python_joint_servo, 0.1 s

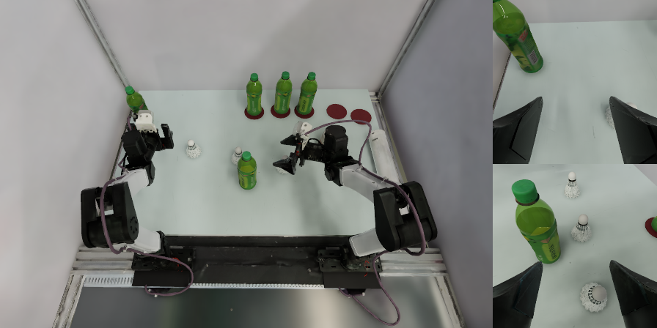R joints 14 83 39 25 -55 -18, 322 -85 168, 33 93 -19, 95 -32 4, 86. L joints 11 84 35 35 11 3, 422 355 152, 97 -1 -23, -1 -100 0, 85. Camera -178 4 939, 51 3 -86, 1 -100 -2
right.servo_j([0.247, 1.452, 0.682, 0.445, -0.960, -0.307])
right.gripper.move(0.086)
left.servo_j([0.191, 1.459, 0.614, 0.609, 0.188, 0.052])
left.gripper.move(0.085)

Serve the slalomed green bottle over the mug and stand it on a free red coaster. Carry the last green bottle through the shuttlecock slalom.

right.servo_j([0.341, 1.446, 0.641, 0.404, -1.006, -0.343])
left.servo_j([0.245, 1.597, 0.752, 0.631, 0.122, 0.032])
